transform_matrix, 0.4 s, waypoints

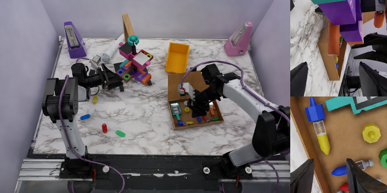R 236 -166 89, -4 53 -85, 98 -13 -13, 32. L 389 166 110, 42 -90 -11, -15 -19 97, 52. Camera -175 60 936, 50 -1 -87, 0 -100 1
right matrix: 0.176 0.983 -0.042 0.236 0.837 -0.127 0.532 -0.166 0.518 -0.129 -0.846 0.089; gripper: 0.032
left matrix: 0.894 -0.150 0.422 0.389 0.392 -0.191 -0.900 0.166 0.216 0.970 -0.112 0.110; gripper: 0.052

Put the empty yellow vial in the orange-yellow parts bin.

right matrix: 0.041 0.976 -0.214 0.221 0.842 0.081 0.533 -0.158 0.537 -0.202 -0.819 0.085; gripper: 0.031
left matrix: 0.895 -0.149 0.422 0.389 0.392 -0.191 -0.900 0.166 0.214 0.970 -0.113 0.110
